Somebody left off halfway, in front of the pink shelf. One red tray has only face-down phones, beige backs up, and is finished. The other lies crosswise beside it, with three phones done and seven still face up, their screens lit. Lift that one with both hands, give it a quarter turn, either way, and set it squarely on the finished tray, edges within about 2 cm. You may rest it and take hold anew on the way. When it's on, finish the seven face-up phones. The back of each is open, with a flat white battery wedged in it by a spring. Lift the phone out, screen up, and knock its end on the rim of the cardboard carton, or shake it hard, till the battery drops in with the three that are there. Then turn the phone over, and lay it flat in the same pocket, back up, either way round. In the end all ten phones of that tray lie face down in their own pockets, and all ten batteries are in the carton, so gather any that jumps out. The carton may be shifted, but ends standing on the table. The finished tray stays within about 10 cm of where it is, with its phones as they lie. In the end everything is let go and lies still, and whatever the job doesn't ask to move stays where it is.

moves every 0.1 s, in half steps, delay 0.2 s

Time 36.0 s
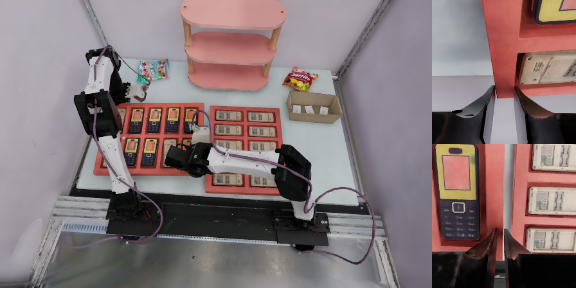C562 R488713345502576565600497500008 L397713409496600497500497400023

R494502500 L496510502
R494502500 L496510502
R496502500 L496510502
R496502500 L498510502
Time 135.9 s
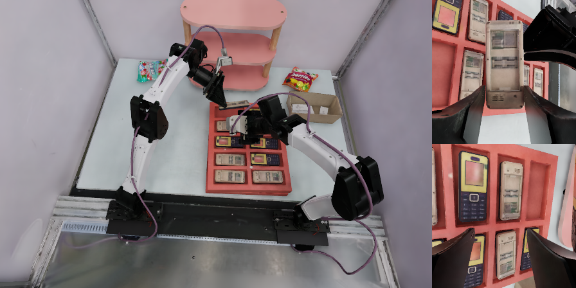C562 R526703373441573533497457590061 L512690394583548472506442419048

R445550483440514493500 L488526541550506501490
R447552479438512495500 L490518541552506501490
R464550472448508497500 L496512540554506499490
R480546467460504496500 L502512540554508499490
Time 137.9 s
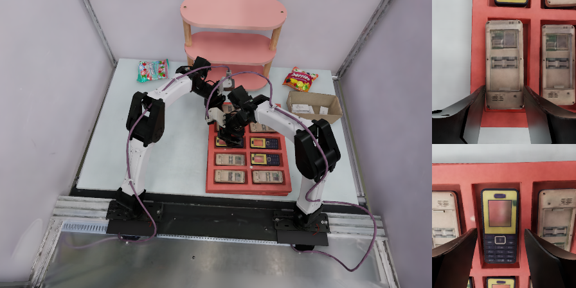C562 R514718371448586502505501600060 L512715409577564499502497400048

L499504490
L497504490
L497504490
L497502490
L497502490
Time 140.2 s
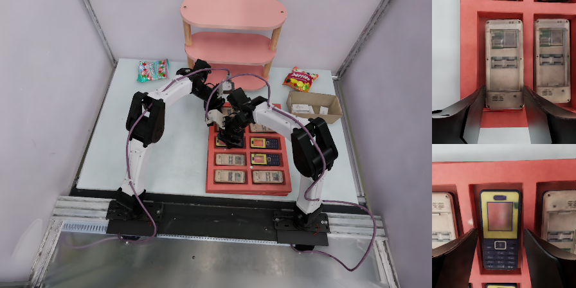C562 R514722371448586502505501600058 L511717406576565497500495400048

R504594500496500494460 L510508505498502494514
R504594500496500494460 L510506507498502494509
R502594494494498494460 L508508506498502494509
R506594492494498492460 L509506510
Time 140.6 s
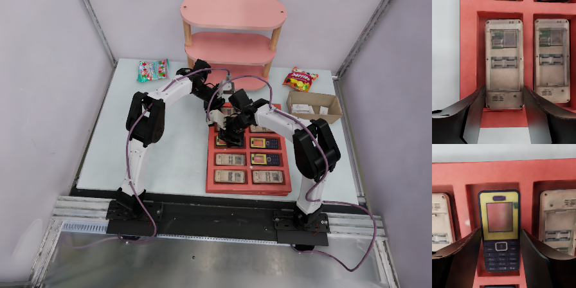C562 R514722372447585504506499600049 L511717406576565496500494400057

R506596492494498494460 L507502514
R506588492494498494490 L505502516
R506588492494498494490 L505502514
R506588492494498494490 L501500512
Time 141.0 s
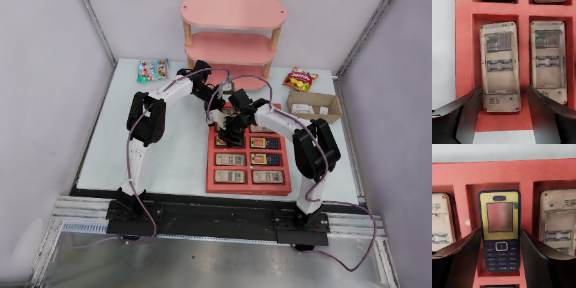C562 R514722372447585504506499600049 L512718405577563494499492400057

R506558492494500494490 L501474512510498497500
R504528492496498494490 L503456514514498495500
R504524492496498494490 L503454512514498495500
R504492494496500494490 L501428514518498493500
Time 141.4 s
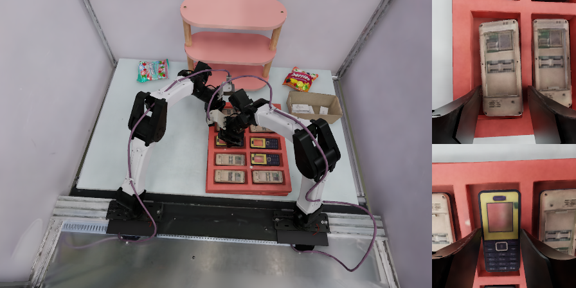C562 R514722372447585504506499600049 L512720405577563493498491400057

R504464494 L501406514524498491500
R504438494498500496490 L483402513509492487529
R504416494 L464406510493486484529
R506428492 L464422506487486485522
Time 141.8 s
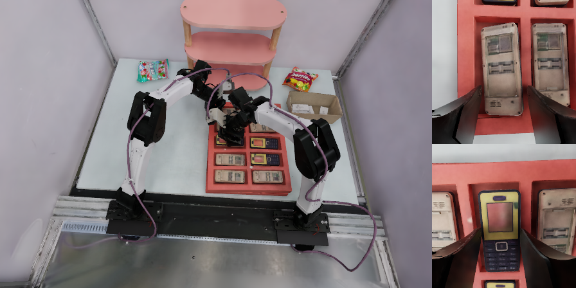C562 R514718372448585502506501600049 L512715406579562495498494400064

R537444488503498488490 L450432499473482483500
R569462486505496478490 L441434489463482482500
R596462493508496472490 L443426475455480480500
R606452506514494469490 L442420467451480479500
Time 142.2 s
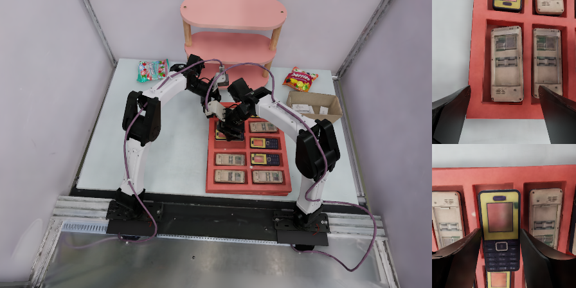C562 R515711372451587501505502600049 L507710408583555495505484401086

R611446522518494467490 L448414459451480479500
R612446528518494467490 L453412448449480477500
R608452530518492465490 L458416436447480477500
R608456530516492463490 L462422430443480477500
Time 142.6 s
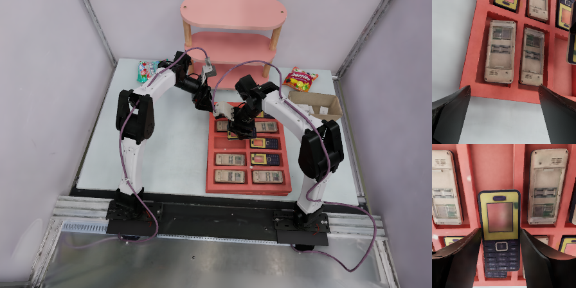C562 R528707375463593504503497600049 L499704407589546494513463408086

R608460534514492461490 L470426432443480479500
R606464538512492459490 L477424437445480477500
R604474542510492457490 L483424437447480477500
R604484542506492456490 L485424439449480477500
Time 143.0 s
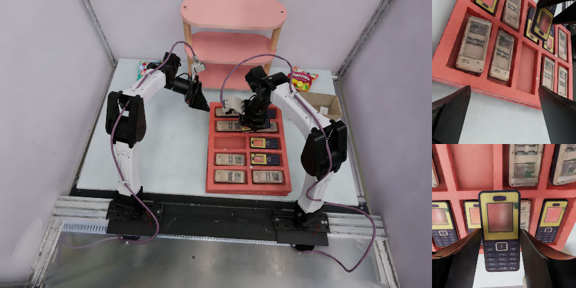C562 R541701381475596511500489599049 L495697398593536491517438424086

R604488542506492456490 L491424440451478477500
R603484547506492458490 L493424444453478477500
R603480549508492458490 L497426446453478477500
R599480553508494458490 L499426452455478476500
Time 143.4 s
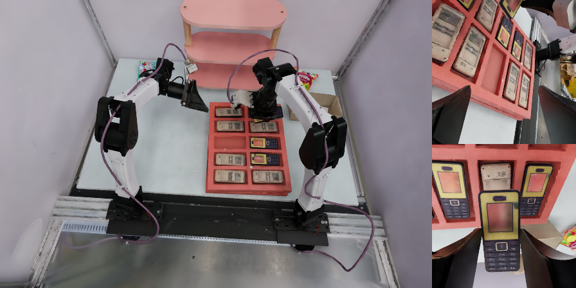C562 R553699389491598514495485599049 L493690389597525493517418446086

R599482555506494456490 L502428454455478476500
R597482555506494456490 L506430454455478476500
R597482557506494454490 L509430453455476476500
R597482555506494454490 L513428453455476476500
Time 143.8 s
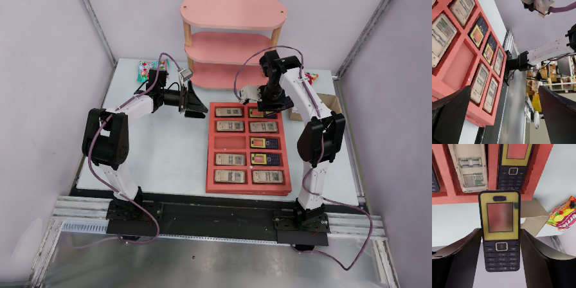C562 R564697400505598520491481598049 L493684381599514499513405471086

R576482536502494464490 L512440471471480484500
R572484534502496466490 L515444477473478485500
R566484528502496468490 L511452483475476487500
R566484532504496468490 L511464477473476487500
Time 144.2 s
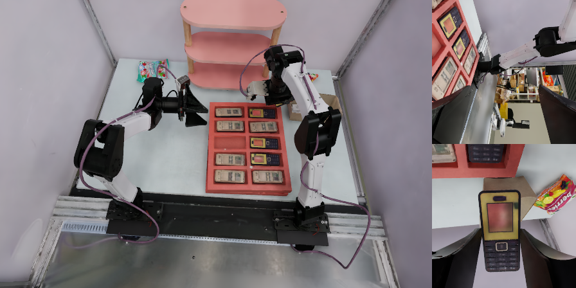C562 R573696408517596523486480597049 L494677374600506502506401491086

R555488521502498472490 L507470486481480489500
R551488521503498474490 L504474498492482492500
R545486524505498476490 L500482506498484494500
R545486526505500478490 L500488508500486496500
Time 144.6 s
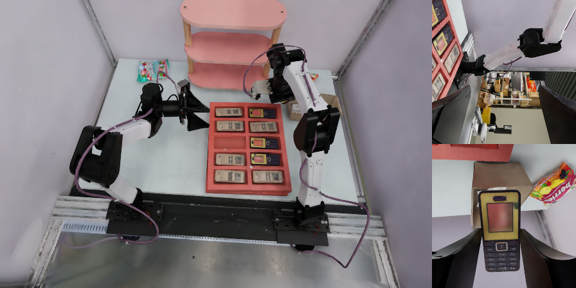C562 R578696412525594524482480596049 L496674370600503505502400503086

R545488522505500478490 L500492504502486498500
R543488520505500480490 L500494504502486498500
R541488516505500480490 L500494504502488500500
R539488518505500480490 L500494504502492500500
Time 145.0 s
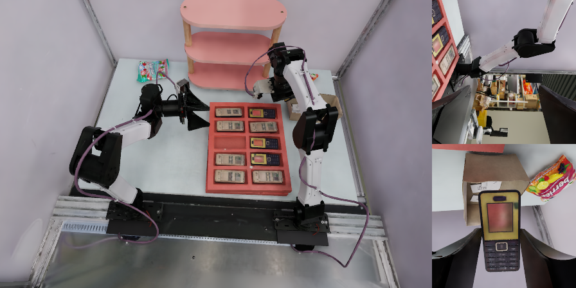C562 R581696415529592525480480596049 L496673370600502509501400505086

R539490520505502480490 L500496506
R535490516505502482490
R531488512505502484490 L500504500
R528484506503502486490 L500504500
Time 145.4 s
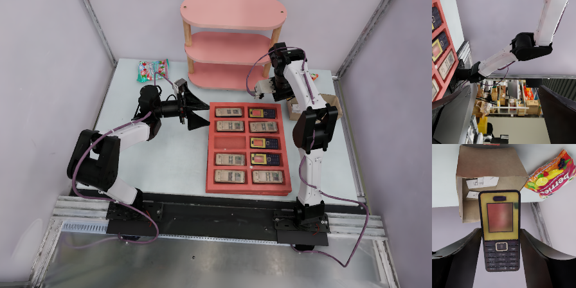C562 R583697417532591526479480596049 L496672371599501513501400503086

R526484505503502488490 L500504498
R526484503503502488490 L500504498
R526486501503502488490 L500504498
R524488501501502488490 L500504498
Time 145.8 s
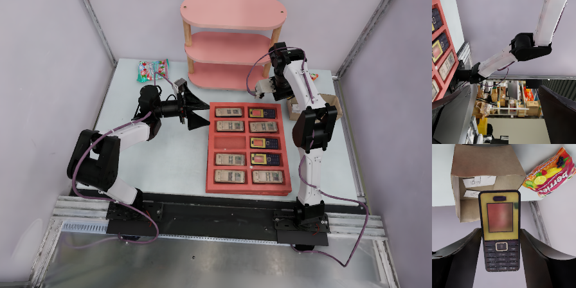C562 R584697417533591527478480596049 L496672371599501513501400503086

R516490499502502492490
R508494498
R502496498
hold
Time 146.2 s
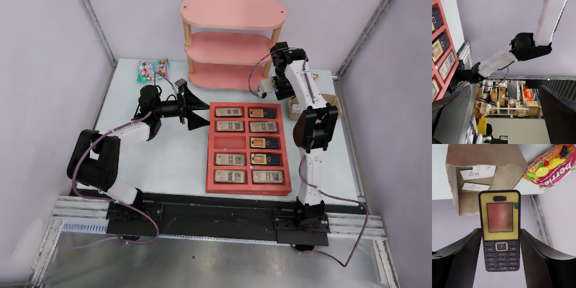C562 R587695418537589527478480596049 L496672371599502513501400504086

hold
hold
hold
hold
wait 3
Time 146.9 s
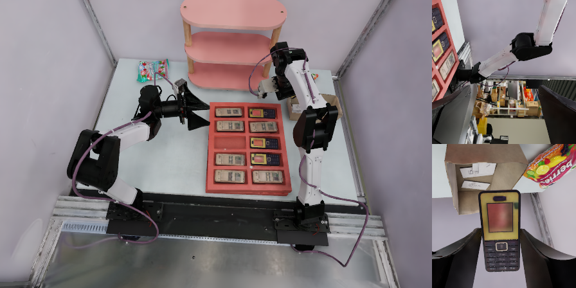C562 R587695418538589527478480596049 L496673371599502513501400504086

hold
R498500498500504502490
R498500498502506504490
R498530498502506504490
R496558500502506504490
R496586500502504504490
R496586504506504506490
R495512514516504499490
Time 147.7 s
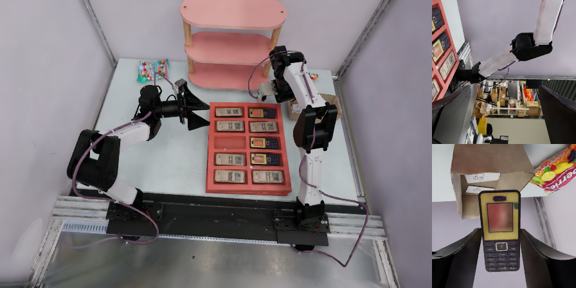C562 R587705416539590522480485597049 L496673371599502513501400504086

R489468517516504497490
R489440515512506491490
R495474512509506489490
R496530504503504490490
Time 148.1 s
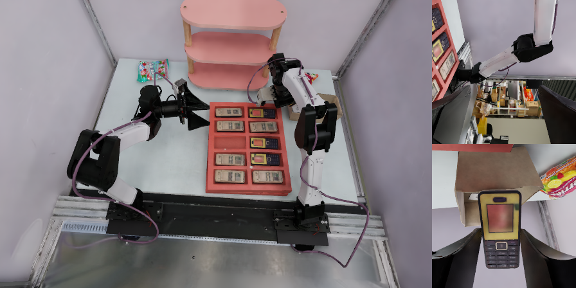C562 R588703417540587527481479596049 L496673371599502513501400504086

R496592492494502492490
R494550496496502496490
R490480509
R487436511
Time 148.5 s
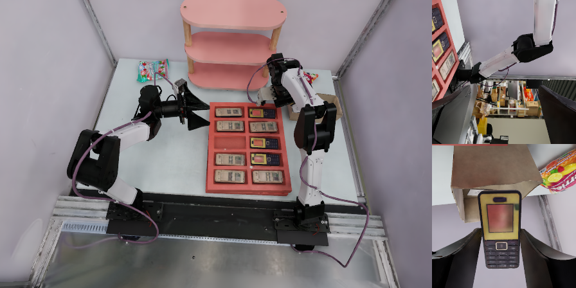C562 R589707416546585525482481596049 L496673371599502513501400504086

R486436509
R482452493507490510490
R479474477509482518490
R468476464515472525490
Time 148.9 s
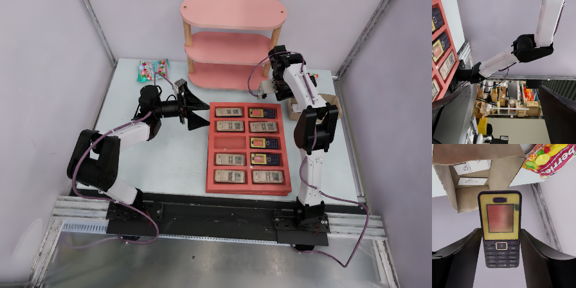C562 R589695419544584532482473595049 L496673371599502513501400504086

R458442472534466534490
R447424483546464540490
R441432487550462539490
R439452489546462540490
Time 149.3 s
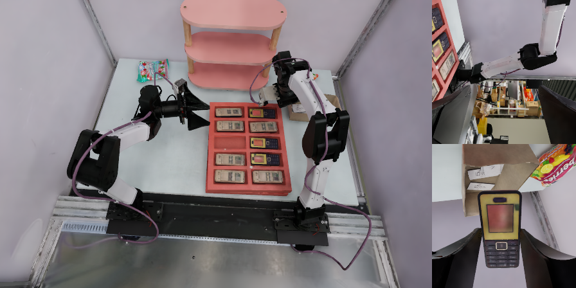C562 R586692409531586540474467591049 L496673371599502513501400504086

R437466489544462540490
R437466489544462540490
R437460489546462540490
R437454487546462540490 L519500509500502498500
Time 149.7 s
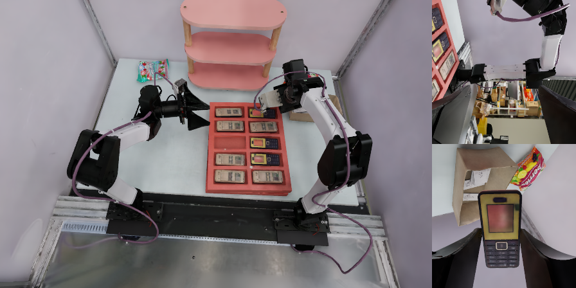C562 R580688402510581557468448579049 L496673371599502513501400504086

R435450487548460541490 L535500518
R433452486548460541490 L560498531502504498500
R431454482548460541490 L574484542506504496500
R429452480548458539490 L583472552510502493500
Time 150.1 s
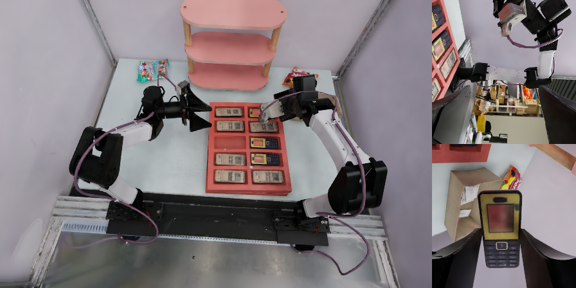C562 R574685395489570570468431565049 L500676371600503509503400507086

R427448480548458539490 L583470556510500491500
R429446478548456539490 L583474556506500492500
R429446476548456539490 L583474556506500492500
R426446472548456541490 L583474556506500492500
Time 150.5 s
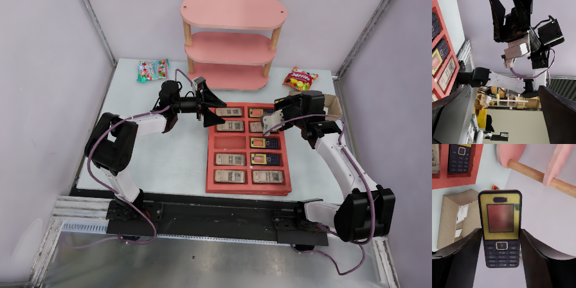C562 R567683388468555577472416547049 L513677377600502504502400505086

R426446468548456541490 L583472554506500492500
R426442464548456541490 L575472548504500494500
R428440462550456541490 L566474542502498494500
R426440460550456541490 L550478535
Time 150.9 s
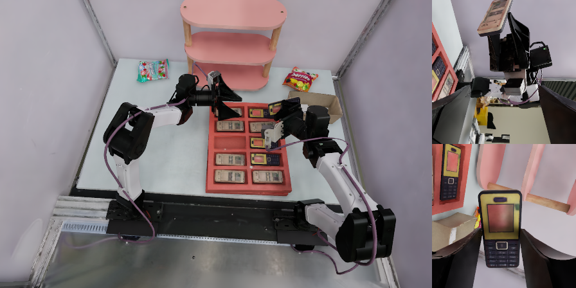C562 R560682382448535578480406529049 L526676384600500501500400503086

R426440460550456541490 L540482532498496496500
R440442471542466532490 L538484506496502498500
R457440480533474522490 L539484486496506498500
R469446488525482515490 L535482476498506498500
